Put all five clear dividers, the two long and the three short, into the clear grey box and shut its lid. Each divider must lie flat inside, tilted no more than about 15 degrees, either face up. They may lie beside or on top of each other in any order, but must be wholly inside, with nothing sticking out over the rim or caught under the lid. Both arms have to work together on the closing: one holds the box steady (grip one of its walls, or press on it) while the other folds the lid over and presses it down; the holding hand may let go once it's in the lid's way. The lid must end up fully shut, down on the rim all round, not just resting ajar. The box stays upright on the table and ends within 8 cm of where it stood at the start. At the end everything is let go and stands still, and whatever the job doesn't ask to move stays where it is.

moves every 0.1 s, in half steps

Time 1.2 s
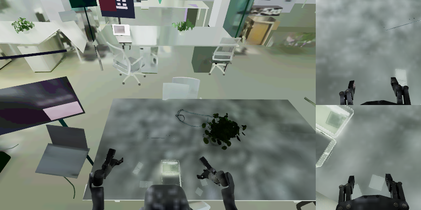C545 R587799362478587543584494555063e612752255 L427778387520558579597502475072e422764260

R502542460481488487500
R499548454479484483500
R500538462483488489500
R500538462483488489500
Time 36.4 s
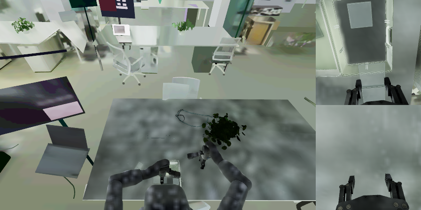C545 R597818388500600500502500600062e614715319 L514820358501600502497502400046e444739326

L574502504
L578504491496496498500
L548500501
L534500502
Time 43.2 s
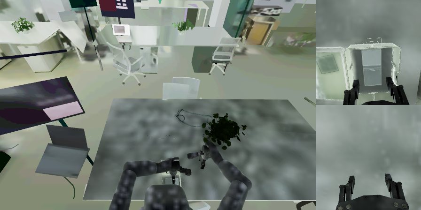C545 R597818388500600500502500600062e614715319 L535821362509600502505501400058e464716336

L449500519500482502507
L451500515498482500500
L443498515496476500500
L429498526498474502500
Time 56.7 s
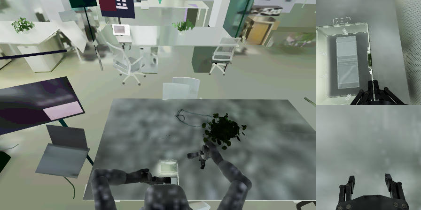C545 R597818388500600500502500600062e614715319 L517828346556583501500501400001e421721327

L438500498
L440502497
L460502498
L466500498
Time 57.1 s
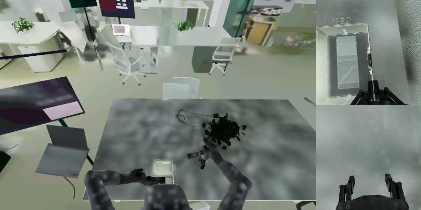C545 R597818388500600500502500600062e614715319 L508828346555583501500501400001e414718324

L466500498
L468502498
L476500497
L482500497
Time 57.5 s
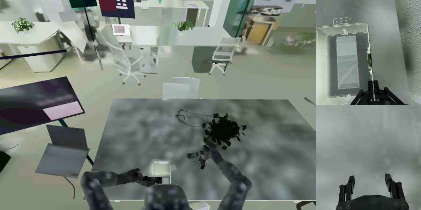C545 R597818388500600500502500600062e614715319 L502828346555583501500501400001e411717322

L486502499
L486500497
L484500497
L484500499
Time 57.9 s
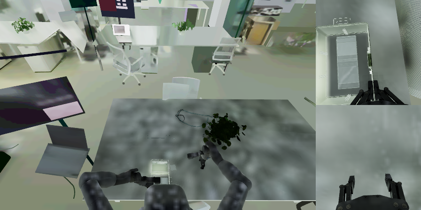C545 R597818388500600500502500600062e614715319 L499828346555583501500501400001e410716321

L486500499
L490500499
L496500498
hold
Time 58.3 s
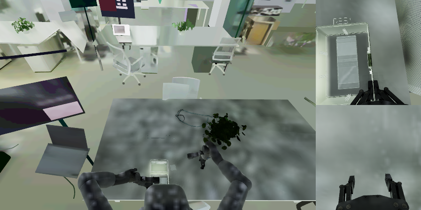C545 R597818388500600500502500600062e614716319 L498828347555583501500501400001e409715321

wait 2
R470500500500498500500 L500500498498500500523
R442500499500496500500 L500500498498500500523
R422498501500492500500 L490486501500500500517
R426498500500492500500 L482470501
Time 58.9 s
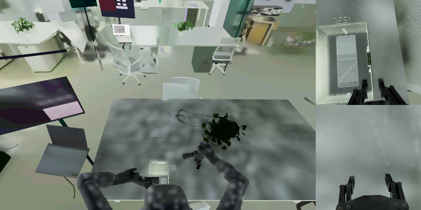C545 R585818388500600500500500600062e611716321 L497826346555583500500501400023e407714320

R434500500500494500500 L482464501
R436500498500494500500 L466462502
R434500498500494500500 L448462501
R432500500500494500500 L440462503
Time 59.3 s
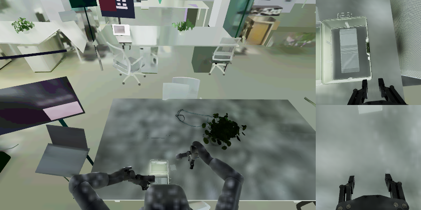C545 R572818388500600500496500600062e606717324 L488819346555584500499500400023e401708314

R434500500500494500500 L440464501500500498540
R436500500500494500500 L436470504500500498540
R438500500500494500500 L434472504500500500536
R458500498 L456480503502498500517
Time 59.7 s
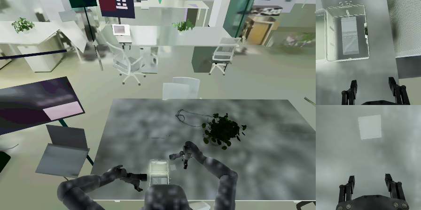C545 R559818388500600500492500600062e600718328 L475814346555584500499500400067e394703305

R456500499500496498500 L456484503502498500507e476498459
R440500499500494498500e461496520 L444482499e473498453
R432500500500492500500 L440482505
R438500504 L466488508
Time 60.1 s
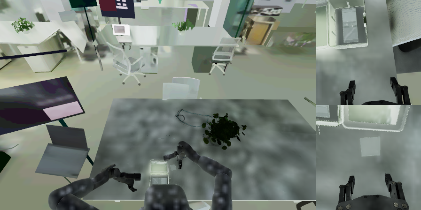C545 R547818388500600500488500599062e593718331 L465811346555584500500501400071e389702298

R434500502500496500500 L490496505
R440500499
R472522498
R496538498
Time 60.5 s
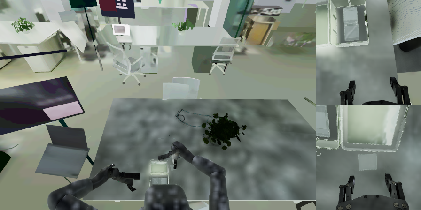C545 R538820388500600500486500599062e586720333 L464810346555584501500501400071e389702297

R502540496
R500532498
R502528498
R502524498
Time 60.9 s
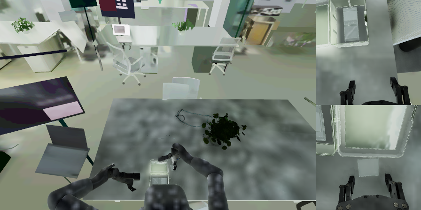C545 R538826388500600500487500599062e583723332 L464810346555584501500501400071e389702297

R502520498
R502518498
R502516498
R502516498e490500503
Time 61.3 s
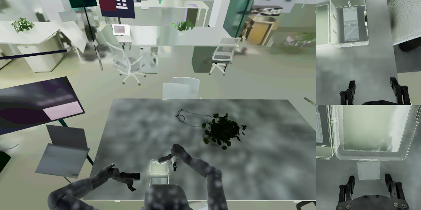C545 R538830388500600500487500599062e582725332 L464810346555583501500501400071e389702297

R500516498
R504508502
hold
hold
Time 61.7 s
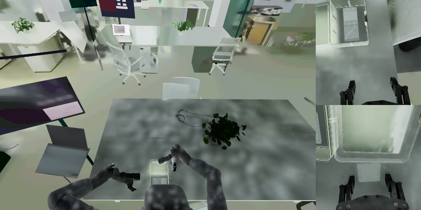C545 R538831388500600500487500599062e581725332 L464810346555583501500501400071e389702297

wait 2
R500508498
R500512498
R500512498500502500500
R500510500
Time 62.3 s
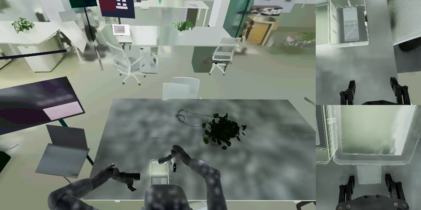C545 R538833388500600500487500599062e580726332 L464810346555583501500501400071e389702297

R500510500
R498510500
R498510498
R498510498
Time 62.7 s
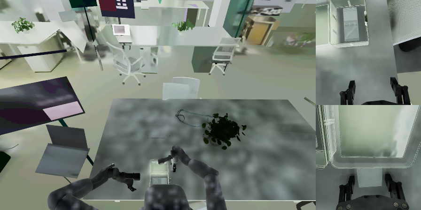C545 R538835388500600500487500599062e579727332 L464810346555583501500501400071e389702297

R500510500
R500500500
R500500500
hold
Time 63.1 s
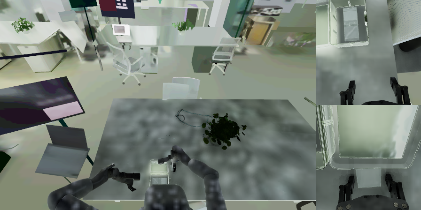C545 R538835388500600500487500599063e578727332 L464810346555583501500501400071e389702297

hold
R502500500500500500477
R502502500500500500477
R500502500500500500486
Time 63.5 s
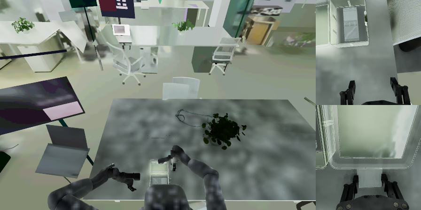C545 R538835388500600500487500599046e578727332 L464810346555583501500501400071e389702297

R502502500500500500494
R502502500500500500494
R502502500500500500494
R502474500500500500504
R502444500
R500418506
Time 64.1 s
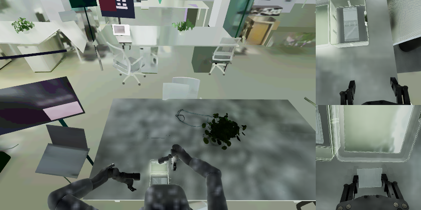C545 R538828387500600499487501599046e582724332 L464810346555583501500501400071e389702297

R498410506
R479442483502504500500
R462478458502506500500
R461498456500504502500
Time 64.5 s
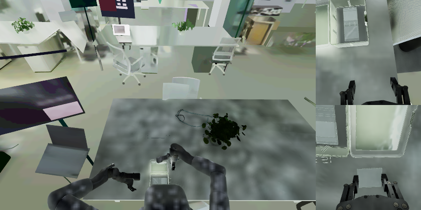C545 R534819383501600500490500600046e587719333 L464810346555583501500501400071e389702297

R465500456500506502500
R461498450500508500500
R459500450
R457500452498504502500
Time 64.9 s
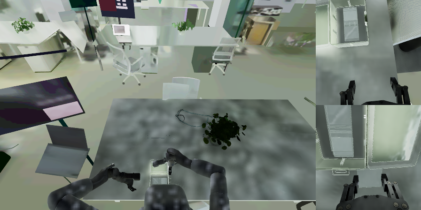C545 R527819373501600500495500600046e587721332 L464810346555583501500501400071e389702297

R457498452500508502500
R459498454
R476498471498502502500
R481498477498504500500
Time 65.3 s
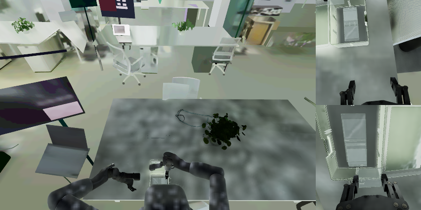C545 R521819366500600500499500600046e587723331 L464810346555583501500501400071e389702297

R481498479
R477500475500502502500
R483500481
R485498485
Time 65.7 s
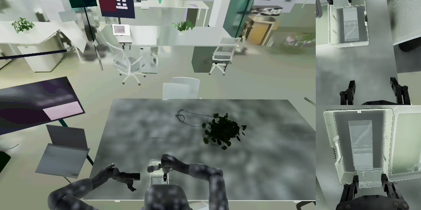C545 R517819362500600500500500600046e586725331 L464810346555583501500501400071e389702297

R487498489
R487498489500502500500
R489498489
R489498489
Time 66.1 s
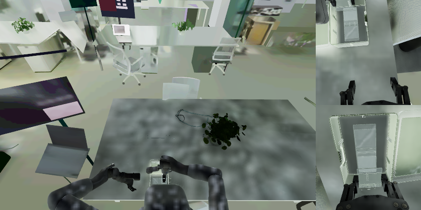C545 R516819360501600500501500600046e585726331 L464810346555583501500501400071e389702297

R491498490500502500500
R494498494
R496498498
hold
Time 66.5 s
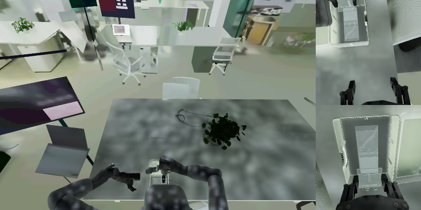C545 R515819359501600500502500600046e584727330 L464810346555583501500501400071e389702297

hold
R496516500500500502500
R496532500
R498546496
R500548498
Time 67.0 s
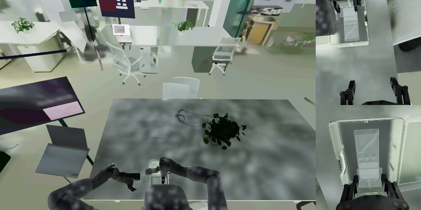C545 R514825359500600500502500600046e583730329 L464810346555583501500501400071e389702297

R502540498
R502528500
R500514500500498500514
R500506500500498500506
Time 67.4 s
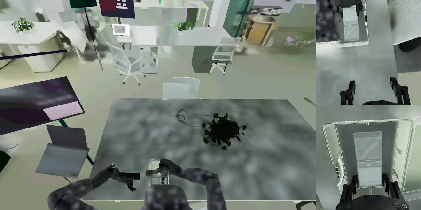C545 R514830359499600500502500600052e582733328 L464810346555583501500501400071e389702297

hold
hold
hold
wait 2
R502482500
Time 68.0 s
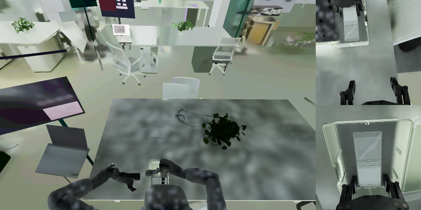C545 R514830359500600500501500600052e582732328 L464810346555583501500501400071e389702297

R502464500
R500446504
R500438504
R500460504
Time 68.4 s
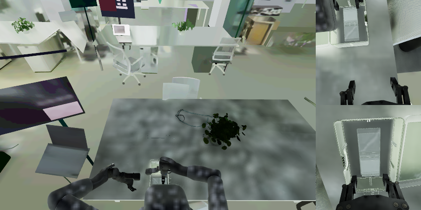C545 R514820358500600500501500600052e584728330 L464810346555583501500501400071e389702297

R500486504
hold
hold
R522498507496514508507
R545498513495528516507
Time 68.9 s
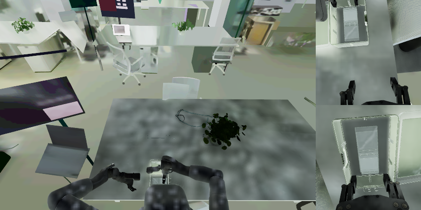C545 R517819360496600499508501600056e589728328 L464810346555583501500501400071e389702298

R565500520497530516505 L528508500500500502460
R565498516497526516500 L554516499500500506460
R557498515499522514500 L560514495498502506469
R553500513499520512500 L562514492498502506487
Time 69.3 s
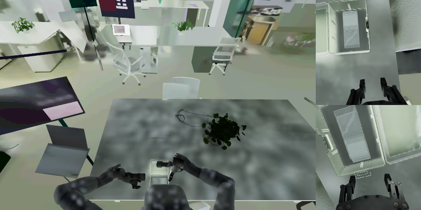C545 R529819363485599499525505597059e602731320 L473813347551586501500501400030e393704304

R553500513497520512500 L568518496500502506500
R557498517497520510500 L576518492498502506500
R541498512498514506500 L552512493
R543500514498516508500 L552512493500502504500
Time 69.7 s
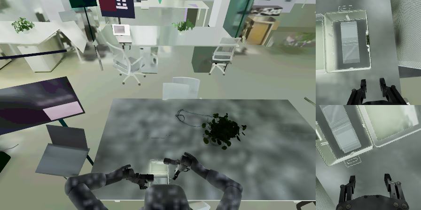C545 R538818366478597499536509593059e610731314 L485816346548588501500501400028e400707313

R551500515499520512500 L560518497500502508500
R565500520499522512500 L572518494500502506500
R567500518497522512500 L550540499500500492500
R571498520497524512500 L528562498499502480500
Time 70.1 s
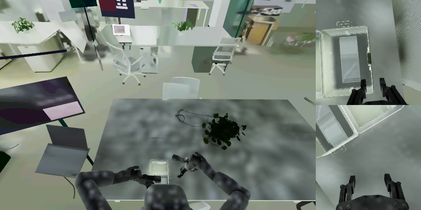C545 R551818370469595502549515586059e617731307 L497822347551586501499501400028e407712320

R563500516499522512500 L508566500499500482500
R563500516497522512500 L502538494498498492472
R567500518497524512500 L498514496498498500472
R563500520499522510500 L500502500500500500484
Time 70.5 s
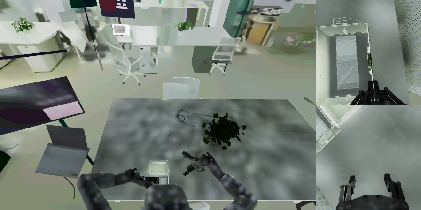C545 R563817374460592506560521577059e622729301 L498828346555583500500500400001e408717319

R563500516497522510500 L508500500
R567498518497524514500 L518500499
R565500518499522512500 L520500499
R565500516497522510500 L530500500
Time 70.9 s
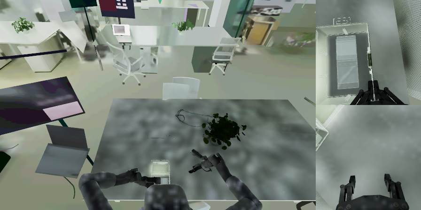C545 R575817377453588511569529566059e625728297 L501828346555583500499500400001e410718321

R565498518497524512500 L540502502
R565500518499522510500 L538502498
R535502508497524512500 L546500497
R508500504497530516500 L558500499
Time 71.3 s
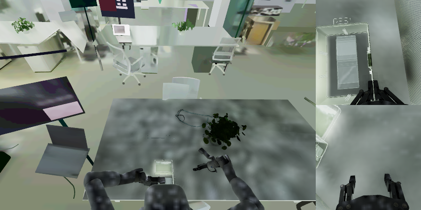C545 R584816381447583518577537552059e626728295 L510828346555583500500500400001e415720324

R502502500495532518500 L564500496
R504504496495532518500 L562500498
R504504498495532518500 L550502499
R504504494495530518500 L540500500
